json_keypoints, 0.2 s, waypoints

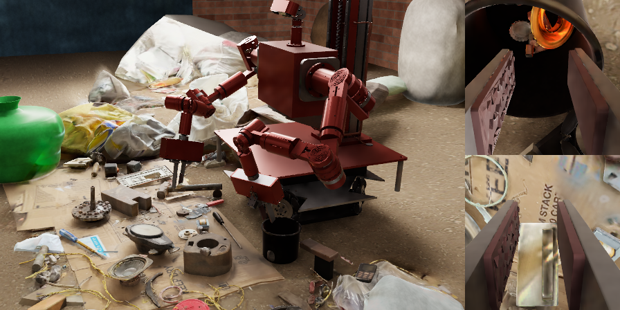R 457 -24 149, 23 22 -95, -92 -25 -29, 20. L 249 339 151, -36 -12 -92, 46 -88 -7, 28. Camera 866 1674 898, -33 -88 -34, -94 35 0
{"right": {"points": [429.0, -50.6, 262.2, 475.4, -18.8, 154.3, 438.8, -28.7, 143.0]}, "left": {"points": [292.5, 353.3, 261.8, 259.8, 317.6, 149.4, 237.8, 359.9, 152.5]}}

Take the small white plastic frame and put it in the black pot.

{"right": {"points": [419.6, -49.8, 283.5, 453.4, -16.2, 172.9, 434.1, -18.4, 168.1]}, "left": {"points": [294.4, 353.0, 262.9, 261.8, 316.9, 150.6, 239.8, 358.8, 153.5]}}
